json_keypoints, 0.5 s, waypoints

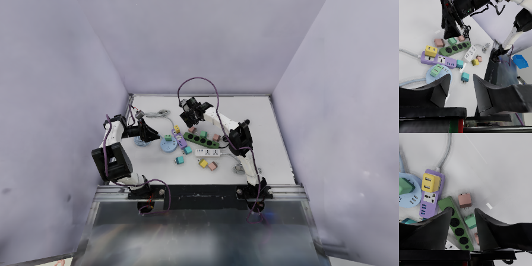R 418 59 106, 39 40 -83, 72 -69 1, 52. L 276 243 198, 32 -91 -25, -75 -41 52, 56. Camera -167 11 944, 52 -1 -86, -1 -100 0
{"right": {"points": [370.9, 11.3, 205.5, 391.5, 83.7, 105.3, 443.8, 33.8, 106.0]}, "left": {"points": [237.1, 352.2, 227.4, 247.4, 227.2, 217.5, 304.1, 257.8, 178.1]}}

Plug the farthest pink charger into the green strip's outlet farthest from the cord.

{"right": {"points": [382.2, -12.1, 184.2, 388.4, 65.6, 86.1, 449.2, 26.2, 85.5]}, "left": {"points": [237.0, 352.2, 227.3, 247.8, 227.4, 217.2, 303.5, 257.6, 178.2]}}
